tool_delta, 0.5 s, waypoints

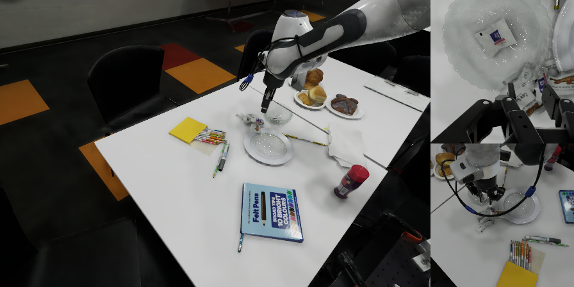R 247 523 735, 1 100 6, -38 6 -92, 37. Camera 603, 6 71 70, 100 -9 0

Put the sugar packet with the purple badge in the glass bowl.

R483520496503499464501
